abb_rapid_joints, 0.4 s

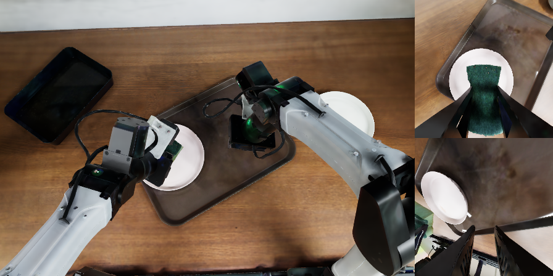R joints 25 105 77 -56 -16 30, 314 -52 100, -2 29 -96, -5 -95 -29, 32. L joints -19 74 41 -23 7 11, 295 125 107, 47 -29 -84, -52 -86 1, 38. Camera 69 26 789, 36 -1 -93, -4 -100 -1
T_ROB_R: MoveAbsJ [24.6,105.3,77.3,-55.5,-15.8,30.0], vmax, fine, tool0;
T_ROB_R: g_MoveTo 32.3;
T_ROB_L: MoveAbsJ [-19.1,74.4,40.6,-22.7,6.6,11.3], vmax, fine, tool0;
T_ROB_L: g_MoveTo 38.4;

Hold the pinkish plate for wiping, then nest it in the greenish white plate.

T_ROB_R: MoveAbsJ [30.8,109.2,83.0,-54.8,-14.2,37.0], vmax, fine, tool0;
T_ROB_R: g_MoveTo 32.4;
T_ROB_L: g_MoveTo 34.5;
